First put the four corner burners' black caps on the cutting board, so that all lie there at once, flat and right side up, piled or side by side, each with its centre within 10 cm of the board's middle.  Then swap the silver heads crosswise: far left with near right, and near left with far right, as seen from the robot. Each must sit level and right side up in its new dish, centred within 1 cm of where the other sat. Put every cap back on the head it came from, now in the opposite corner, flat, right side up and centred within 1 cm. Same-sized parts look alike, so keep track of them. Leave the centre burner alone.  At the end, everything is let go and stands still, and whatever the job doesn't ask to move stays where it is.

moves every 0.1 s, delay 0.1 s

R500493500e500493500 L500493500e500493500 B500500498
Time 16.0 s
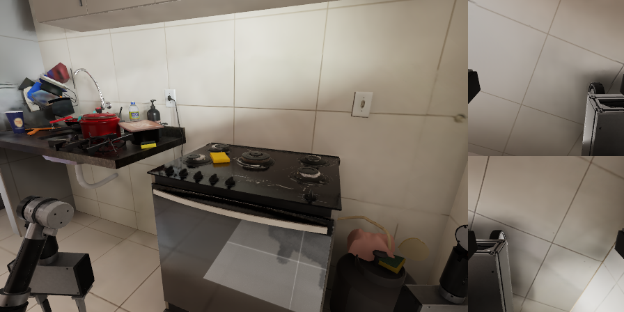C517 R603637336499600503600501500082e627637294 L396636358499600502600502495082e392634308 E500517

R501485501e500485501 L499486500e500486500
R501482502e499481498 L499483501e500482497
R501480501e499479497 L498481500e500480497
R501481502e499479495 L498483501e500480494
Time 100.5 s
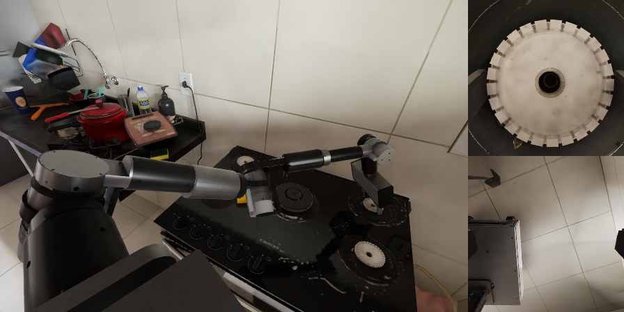C534 R640633213502600503563501423082e623634168 L627652394540592505512500401067e512592365 E551534

L496474498
L481475494
L467480490
L450493486
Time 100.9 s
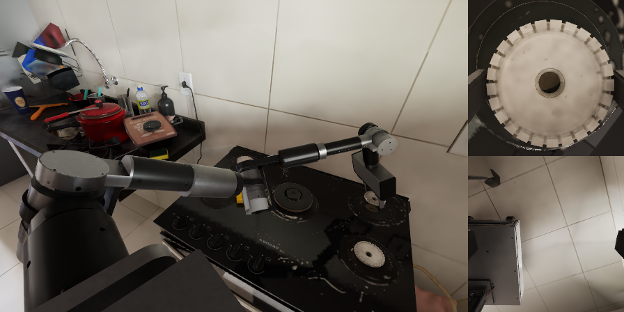C534 R640633213502600503563501423082e623634168 L622642392540591505512501401067e507595369 E551534

L439500482
L442508482
L449513485
L466521490
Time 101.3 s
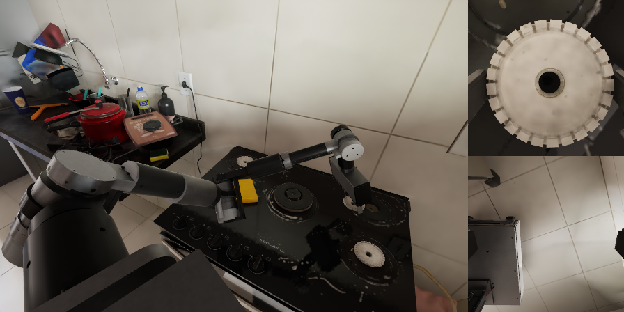C534 R640633213502600503563501423082e623634168 L602641385541591505512500401067e491610375 E551534

L481525494
L491522498
L497516500
L500511500e500506494
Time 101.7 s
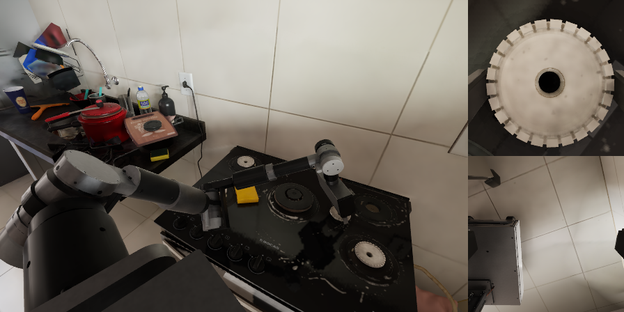C534 R640633213502600503563501423082e623634168 L592651382540591505512500401067e481619375 E551534

L500508500e500505495
L500504499500500500515
L500501500500500500515
L500500500500500500506
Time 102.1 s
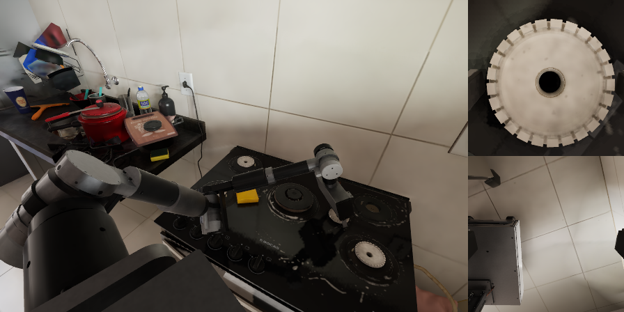C534 R640633213502600503563501423082e623634168 L592654383540592505512501401079e480621374 E551534

hold
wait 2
L500494500
L500489500
L497479501
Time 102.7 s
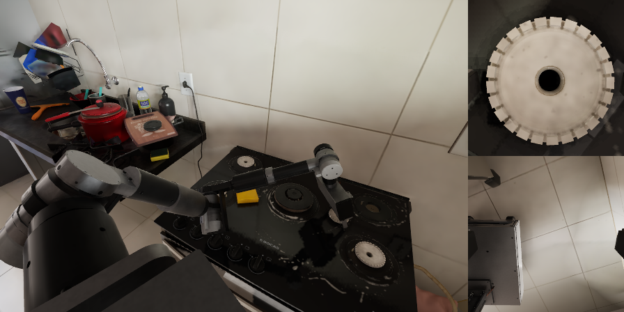C534 R640633213502600503563501423082e623634168 L591653383540592506512501401081e480620374 E551534

L494472502
L479473507500502500500
L464479511500503500500
L449488517500503500500
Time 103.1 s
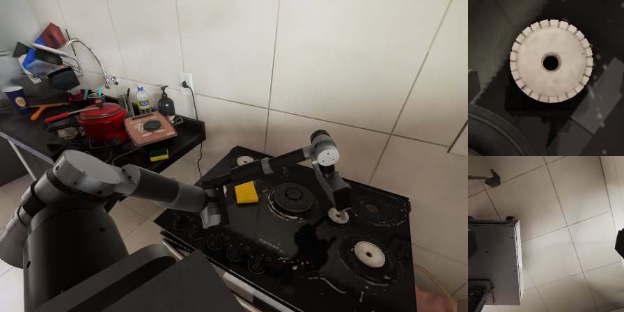C534 R640633213502600503563501423082e623634168 L586642384540592504510500400081e477618378 E551534

L438495519500505501500
L434498521501506501500
L434499521501506501500
L433499520500506501500
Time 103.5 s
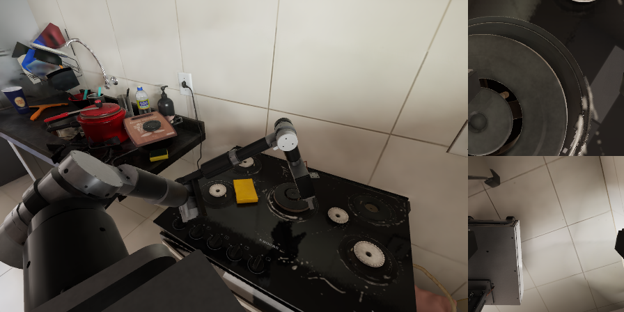C534 R640633213502600503563501423082e623634168 L561640391540592501501501400081e457620384 E551534

L433499521500506501500
L433499521500507501500
L433499520500507501500
L433499520501506501500
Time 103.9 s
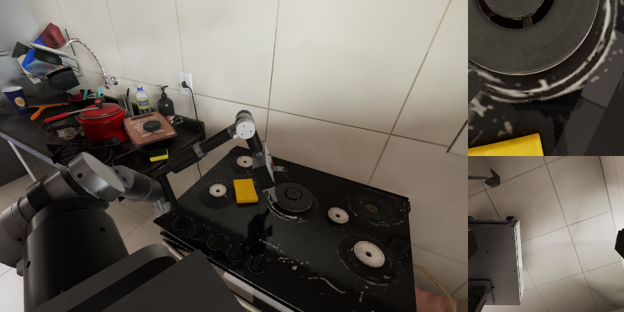C534 R640633213502600503563501423082e623634168 L533639399539592496490500400082e431619387 E551534

L432499520501506501500
L433499520500505501500e450496486
L433499521500504501500e456499482
L440502518500503501500
